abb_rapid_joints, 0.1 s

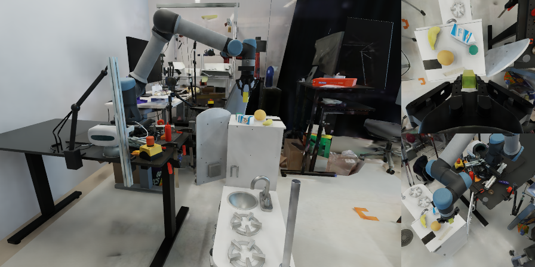R joints -171 -58 78 -110 -93 107, 660 234 805, -1 -5 -100, -99 13 0, 28. Camera 642 -1108 974, -18 93 -31, 98 19 0
MoveAbsJ [-170.6,-57.9,78.4,-109.6,-92.6,106.7], vmax, fine, tool0;
g_MoveTo 28.2;

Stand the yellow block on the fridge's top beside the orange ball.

MoveAbsJ [-171.6,-41.4,54.3,-102.1,-92.6,104.3], vmax, fine, tool0;
g_MoveTo 0.3;
